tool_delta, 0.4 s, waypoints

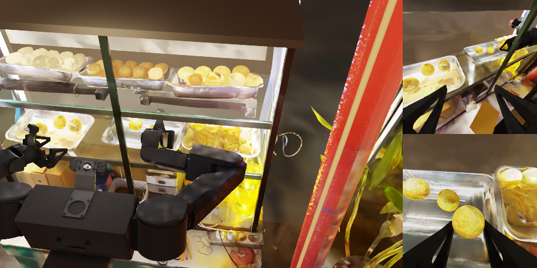R -146 986 1021, 10 69 72, 99 0 -13, 53. L -503 913 912, 56 35 75, 80 0 -60, 89. Camera 1036, 0 69 73, 100 0 0

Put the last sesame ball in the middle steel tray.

R504501488501506500518 L500500500500500500501
